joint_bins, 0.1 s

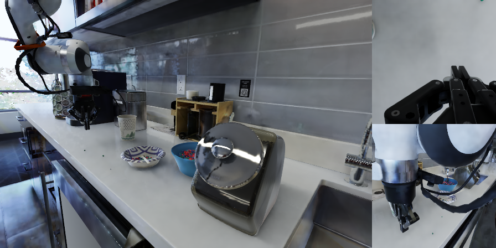R joints 11 14 23 -118 -10 132 -31, 498 313 75, 3 -1 -100, -94 34 -3, 6. Camera -6 -442 280, 86 46 -22, 48 -88 3

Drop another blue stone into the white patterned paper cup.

124 129 126 138 129 120 121 0
